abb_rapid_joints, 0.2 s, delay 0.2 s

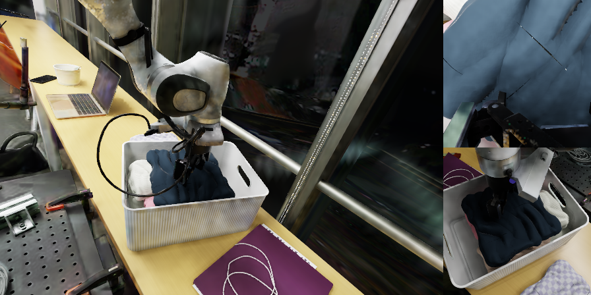R joints 0 25 0 -118 0 143 62, 591 -4 132, 0 0 -100, 88 47 0, 80. Camera 292 -411 548, 60 63 -49, 78 -58 21
MoveAbsJ [-0.2,24.8,-0.3,-118.3,-0.4,142.7,61.8], vmax, fine, tool0;
g_MoveTo 79.5;

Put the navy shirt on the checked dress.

MoveAbsJ [0.4,25.7,-0.8,-117.2,-0.7,142.5,62.5], vmax, fine, tool0;
g_MoveTo 79.8;
